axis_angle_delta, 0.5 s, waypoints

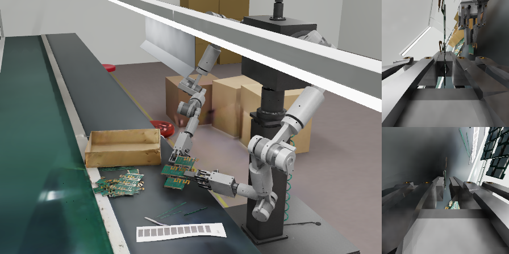R 412 -24 40, 57 57 -59, 41 42 81, 11. L 384 132 110, 63 -77 0, -40 -33 -86, 2. Camera 934 1677 917, -32 -88 -34, -94 34 0

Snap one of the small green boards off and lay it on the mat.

right position: -0.9 -0.8 0.0; gripper: 1.4
left position: 0.0 0.0 0.0; gripper: 0.0
